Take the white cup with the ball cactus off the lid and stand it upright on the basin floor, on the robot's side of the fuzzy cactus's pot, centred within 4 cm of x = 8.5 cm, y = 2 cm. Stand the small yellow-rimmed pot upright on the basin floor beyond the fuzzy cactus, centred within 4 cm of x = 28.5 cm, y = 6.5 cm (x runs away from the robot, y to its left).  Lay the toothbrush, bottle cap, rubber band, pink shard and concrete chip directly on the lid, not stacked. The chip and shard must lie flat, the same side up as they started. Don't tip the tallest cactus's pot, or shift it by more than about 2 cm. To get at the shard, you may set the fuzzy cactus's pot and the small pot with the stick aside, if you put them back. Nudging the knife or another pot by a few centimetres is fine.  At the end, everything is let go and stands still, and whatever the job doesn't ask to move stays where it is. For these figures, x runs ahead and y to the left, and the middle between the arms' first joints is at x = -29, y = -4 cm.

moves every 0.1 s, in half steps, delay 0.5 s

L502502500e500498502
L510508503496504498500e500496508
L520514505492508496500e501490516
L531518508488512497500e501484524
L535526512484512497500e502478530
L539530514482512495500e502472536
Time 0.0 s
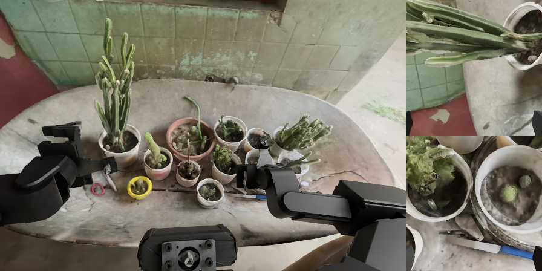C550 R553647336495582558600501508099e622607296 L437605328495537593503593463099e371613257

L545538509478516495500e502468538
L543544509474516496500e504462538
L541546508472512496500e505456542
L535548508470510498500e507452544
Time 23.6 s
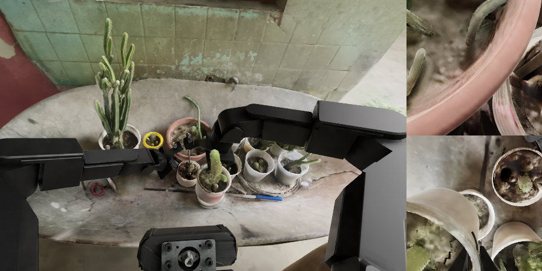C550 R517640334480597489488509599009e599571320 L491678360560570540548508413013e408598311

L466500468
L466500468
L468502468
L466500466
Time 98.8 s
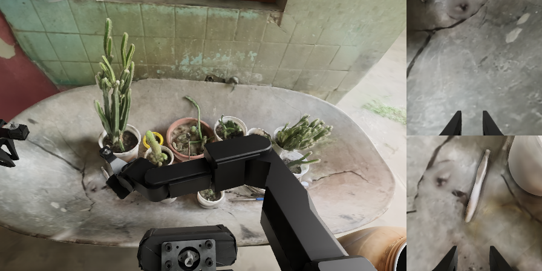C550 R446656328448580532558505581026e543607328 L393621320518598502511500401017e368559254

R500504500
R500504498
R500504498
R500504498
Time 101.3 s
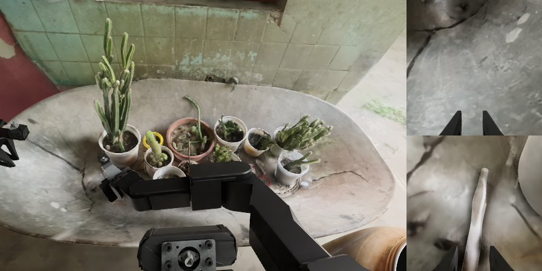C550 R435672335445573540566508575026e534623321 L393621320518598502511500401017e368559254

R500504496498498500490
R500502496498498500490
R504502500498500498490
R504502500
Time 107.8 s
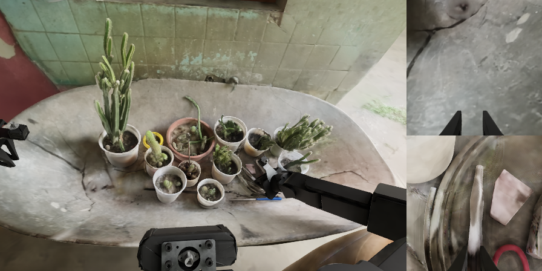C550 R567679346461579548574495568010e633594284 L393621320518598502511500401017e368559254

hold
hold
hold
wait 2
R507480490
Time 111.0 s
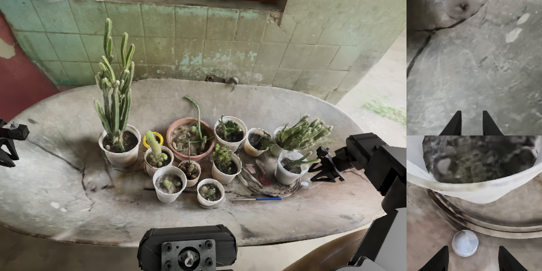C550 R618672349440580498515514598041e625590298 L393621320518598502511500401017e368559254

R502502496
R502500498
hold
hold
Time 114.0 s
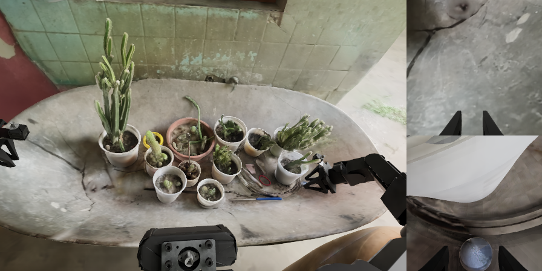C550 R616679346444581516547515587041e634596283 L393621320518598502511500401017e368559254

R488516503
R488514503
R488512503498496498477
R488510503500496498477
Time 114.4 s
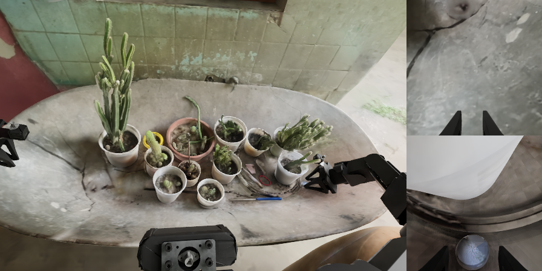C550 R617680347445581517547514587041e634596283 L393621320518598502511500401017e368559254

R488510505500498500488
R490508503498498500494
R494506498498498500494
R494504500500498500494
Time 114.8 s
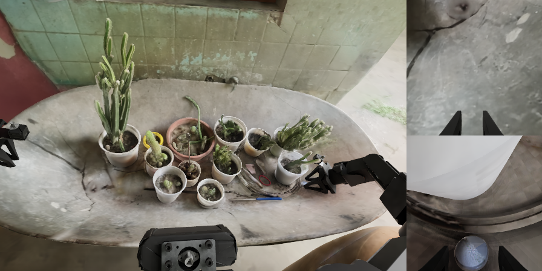C550 R617680347445581517548514587041e633597283 L393621320518598502511500401017e368559254

R494506500500498500504
R494504500
R494504498
R492504500
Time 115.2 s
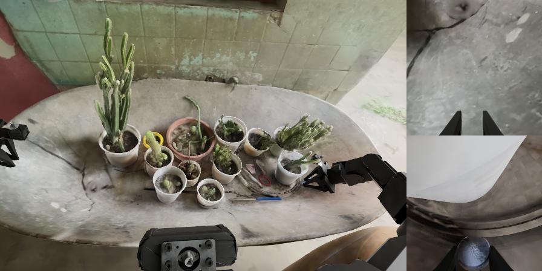C550 R616681347445582517547514587026e633597284 L393621320518598502511500401017e368559254

R494504500
R494504500
R494504500
R494504500
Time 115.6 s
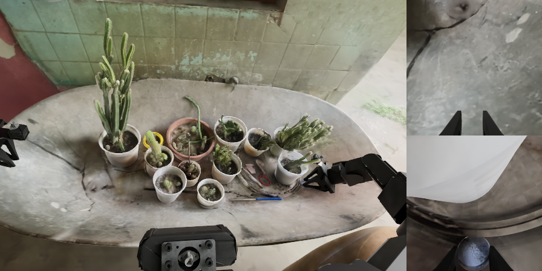C550 R616681347444581517547514587026e633597284 L393621320518598502511500401017e368559254

R502498496
R512492493500500500500
R515486491
R519480489
R525458486
R533436484
R535412480508516500500
R524400474512528497500
R506398438514544493500
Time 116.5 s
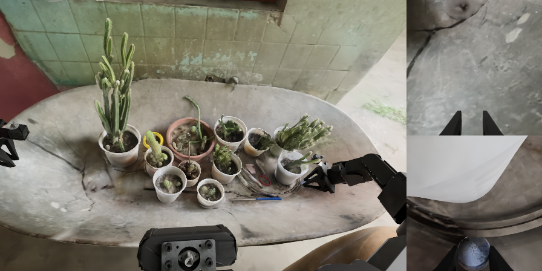C550 R616681347444581517546514587026e633596283 L393621320518598502511500401017e368559254

R483402419516562493500
R432420400507566492500
R392428402508576494500
R348458409502582498500e500446438
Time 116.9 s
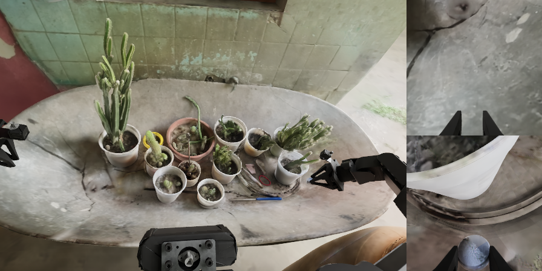C550 R619670346446581523554512583026e637590276 L393621320518598502511500401017e368559254

R320486409496586500500e500504506
R315532431492580504500
R317564461493572510500e477630650
R320586501493532518500e462646659
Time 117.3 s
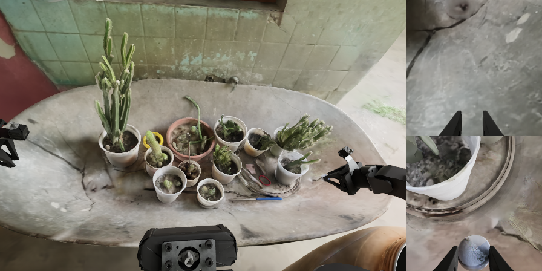C550 R623656340464580548580500560026e644574255 L393621320518598502511500401017e368559254

R384588529495512514500
R493564543498520500500
R515550553500512498500
R514532539502506500500
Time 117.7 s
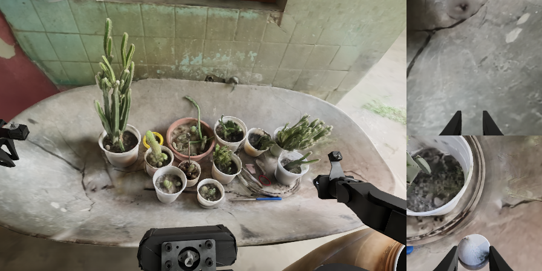C550 R611654334505579562600491503025e644572253 L393621320518598502511500401017e368559254

R513520521
R512516505
R504516504
R502512502
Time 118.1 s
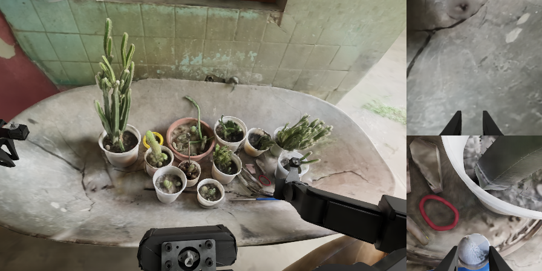C550 R585671338508581558599500486025e636597278 L393621320518598502511500401017e368559254

R502504502
hold
hold
hold
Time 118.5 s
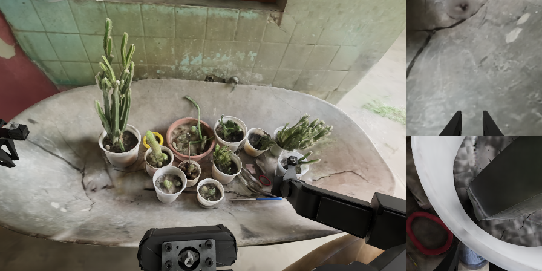C550 R587675342510580559599500484025e634600280 L393621320518598502511500401017e368559254

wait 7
R502500500498500500514
R502500500498500500509
R502498500500502500505
R498496500
R496498498
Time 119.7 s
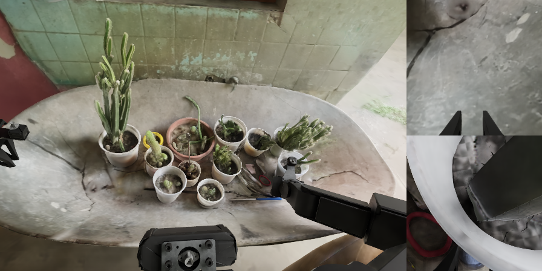C550 R587676342510580559599500484025e634601280 L393621320518598502511500401017e368559254

R496496500
R495476488
R495454476
R484432461
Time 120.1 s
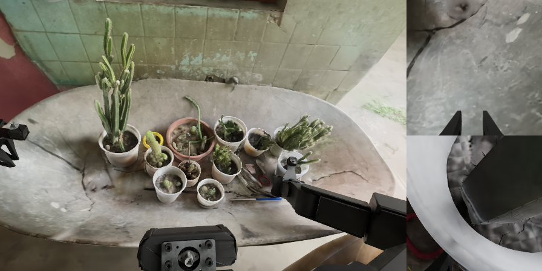C550 R587677343510581558599500483035e634601280 L393621320518598502511500401017e368559254

R487414457
R467392458502486500500
R450374461502472502500
R455368487506462500500
R464386494502458498500
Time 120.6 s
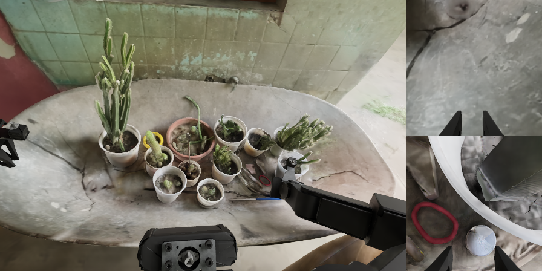C550 R585675340509582557599500483035e634600280 L393621320518598502511500401017e368559254

R484416503502470498500
R498442504504484498500
R508474500502494498500
R510486501
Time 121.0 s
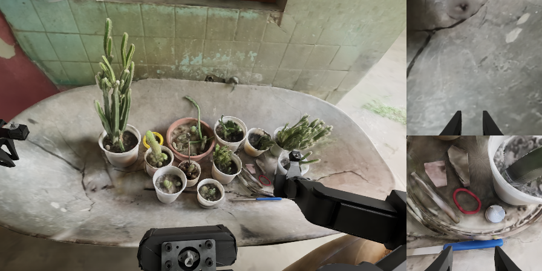C550 R576653332501583556600501496035e637590278 L393621320518598502511500401017e368559254

R516494499
R514496499
R514494499
R514496499
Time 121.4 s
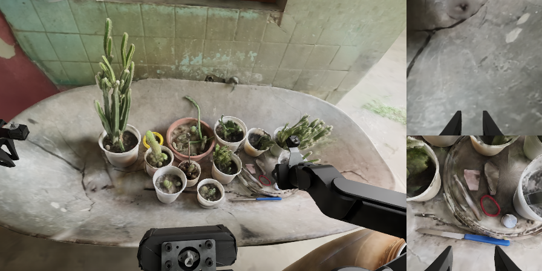C550 R570639332490583555599501517035e638580275 L393621320518598502511500401017e368559254

R510496499
R506498500
hold
hold
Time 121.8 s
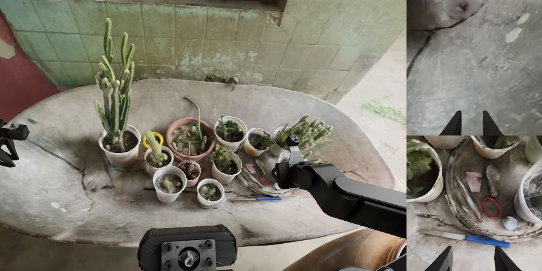C550 R571638332489583555598501518035e639580274 L393621320518598502511500401017e368559254

hold
hold
hold
hold
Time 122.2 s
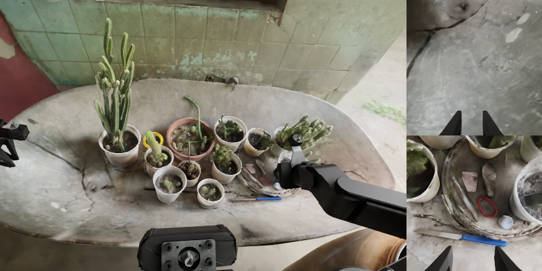C550 R572638332490583556599501517035e639579273 L393621320518598502511500401017e368559254

hold
hold
hold
hold
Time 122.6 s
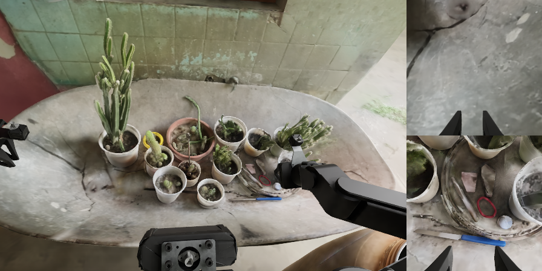C550 R572638332490582556599500516035e639579273 L393621320518598502511500401017e368559254

hold
hold
hold
hold
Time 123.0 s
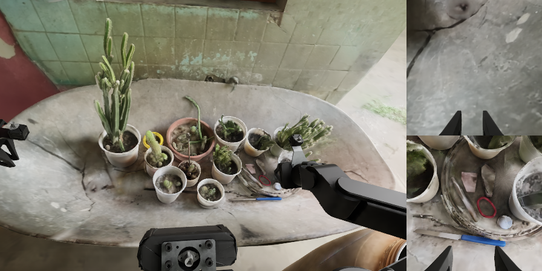C550 R572638332490582556599500516035e639579273 L393621320518598502511500401017e368559254

done
